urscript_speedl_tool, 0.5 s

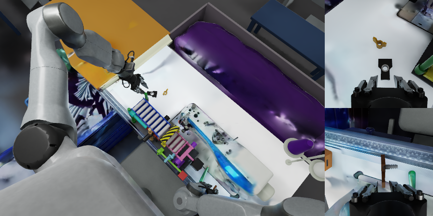R 237 1047 -10, 51 85 11, -73 36 58, 29. L -88 1069 492, 48 87 -10, -15 -2 -99, 39. Camera 1086, 0 94 34, 100 0 0

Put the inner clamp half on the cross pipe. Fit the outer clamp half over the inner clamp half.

speedl(in_tool([0.000, -0.001, 0.028, 0.00, 0.00, 0.00]), a=5) # right
rq_move(171) # right
speedl(in_tool([-0.001, 0.001, 0.044, 0.00, 0.00, 0.00]), a=5) # left
rq_move(141) # left
